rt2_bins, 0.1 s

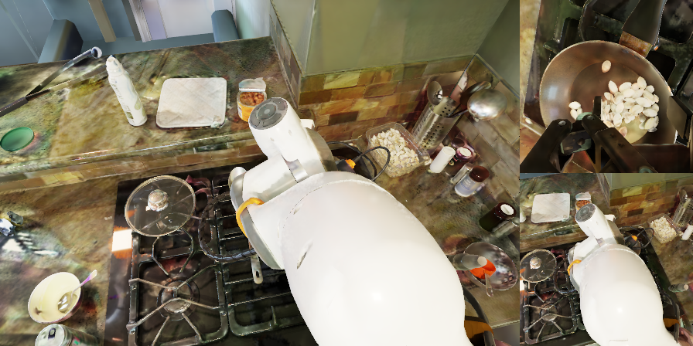R 552 -155 151, 9 -37 -92, -32 87 -38, 64. Camera 155 50 814, 58 -10 -81, -18 -98 0

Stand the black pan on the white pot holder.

0 130 134 127 127 127 129 69
